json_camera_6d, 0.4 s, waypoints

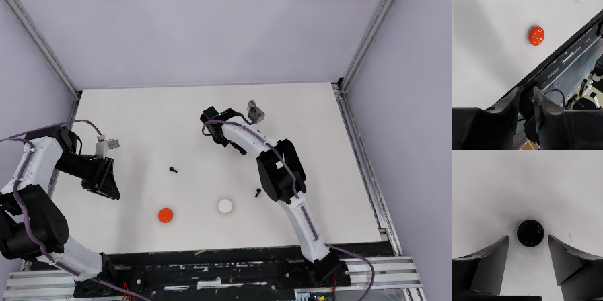R 75 -39 1026, 60 -8 79, 61 69 -39, 62. L -334 129 824, 61 43 66, 76 -8 -65, 21. Camera 918, 0 -50 -86
{"right": {"position": [0.075, -0.039, 1.026], "rotation": [0.513, -0.722, -0.464, 0.612, 0.687, -0.392], "gripper": 0.062}, "left": {"position": [-0.334, 0.129, 0.824], "rotation": [0.225, -0.899, 0.375, 0.758, -0.081, -0.647], "gripper": 0.021}}

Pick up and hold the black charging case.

{"right": {"position": [0.083, -0.034, 1.038], "rotation": [0.525, -0.715, -0.462, 0.598, 0.696, -0.397], "gripper": 0.062}, "left": {"position": [-0.334, 0.129, 0.824], "rotation": [0.225, -0.899, 0.375, 0.758, -0.081, -0.647], "gripper": 0.021}}
